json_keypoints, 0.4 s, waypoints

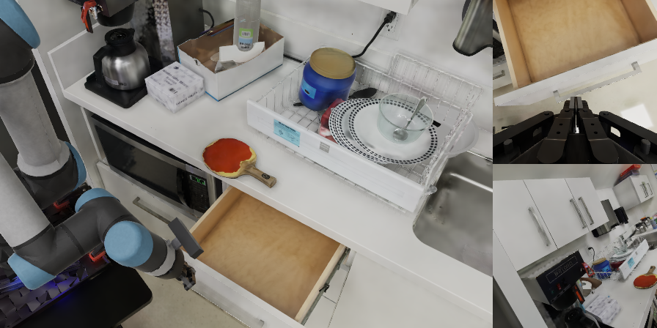R 267 -364 62, 40 4 -92, -7 -100 -7, 1. Camera 43 -837 1016, 43 50 -75, 76 -65 0
{"arm": {"points": [219.4, -368.4, 171.7, 267.6, -353.0, 62.3, 266.2, -374.1, 60.8]}}

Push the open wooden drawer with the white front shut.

{"arm": {"points": [228.3, -465.8, 54.3, 288.2, -441.8, -47.3, 291.7, -461.9, -48.0]}}
